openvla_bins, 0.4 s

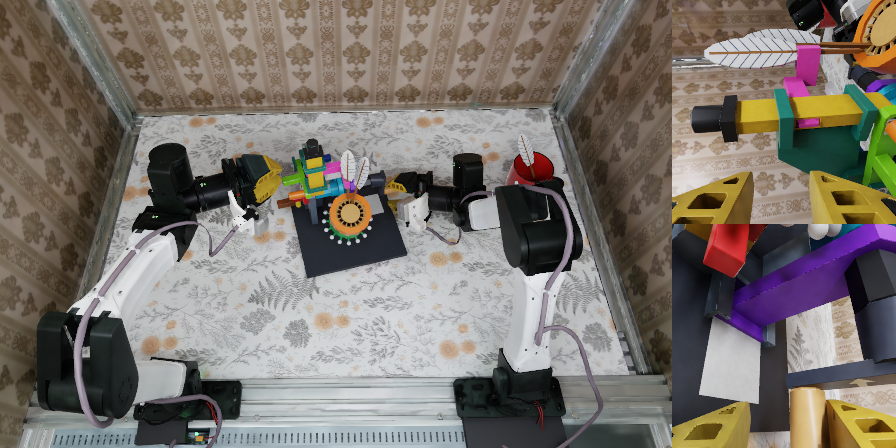R 127 -68 1077, -89 -12 44, -13 -86 -49, 37. L -109 -89 847, 90 -30 32, -11 55 83, 26. Camera 965, -2 -50 -87

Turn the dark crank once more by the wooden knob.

128 128 128 127 128 128 73 128 128 128 128 128 128 72
